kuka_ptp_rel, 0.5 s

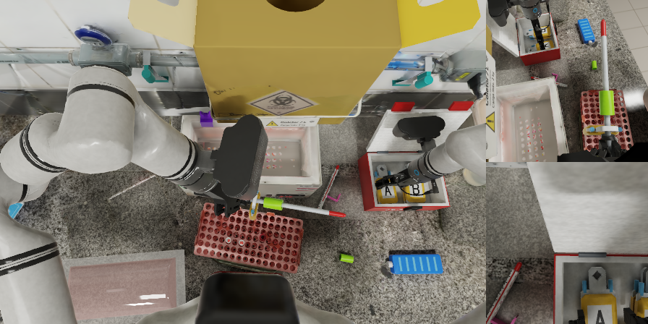R joints 44 51 -138 -74 -81 -73 190, 330 -392 46, 0 0 -100, 8 -100 0, 55. L joints -87 -68 102 88 66 102 -160, 246 9 295, -8 -39 -92, -98 20 0, 8. Camera 149 5 845, 29 0 -96, 1 -100 0

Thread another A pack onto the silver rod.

R: PTP_REL {A1 -0.58, A2 2.16, A3 -0.87, A4 0.92, A5 -1.37, A6 1.66, A7 0.38}
R: GRIP(15.2)
L: GRIP(0.0)
